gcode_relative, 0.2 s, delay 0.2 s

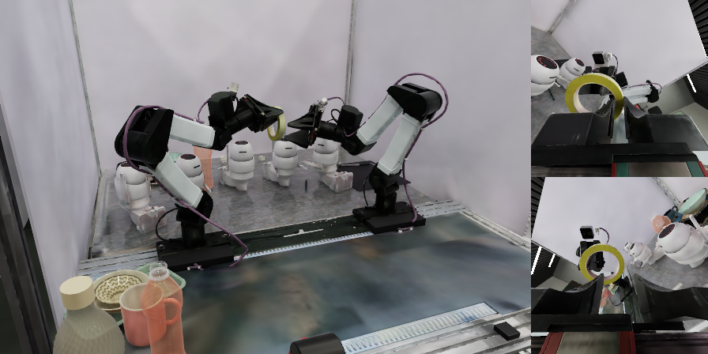R 209 -59 255, 37 90 22, 58 -4 -81, 61. L 163 8 326, 41 -88 22, -60 -8 79, 16. Camera -951 423 584, 88 -30 -37, -32 -95 0

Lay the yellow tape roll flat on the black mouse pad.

T1 G91 G1 X-0.4 Y0.4 Z-0.5 A-0.2 B0.2 C-0.1 S62.2
T2 G91 G1 X-0.1 Y-0.3 Z-0.2 A0.2 B0.1 C0.3 S0.0
